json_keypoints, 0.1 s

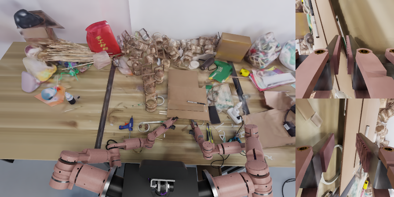R 468 -265 47, 87 11 -47, 47 5 88, 31. L 507 -144 28, 66 -58 -47, -36 31 -88, 8. Camera -119 39 1267, 55 4 -84, 5 -100 -1
{"right": {"points": [363.2, -277.9, 104.2, 456.2, -266.1, 25.0, 480.0, -263.4, 69.7]}, "left": {"points": [427.3, -74.4, 85.2, 502.0, -139.4, 16.1, 511.9, -148.0, 40.4]}}

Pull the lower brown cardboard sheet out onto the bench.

{"right": {"points": [363.3, -278.0, 104.2, 456.3, -266.1, 25.3, 479.9, -263.5, 69.4]}, "left": {"points": [427.1, -74.6, 85.3, 503.1, -141.0, 19.6, 510.4, -147.1, 37.2]}}
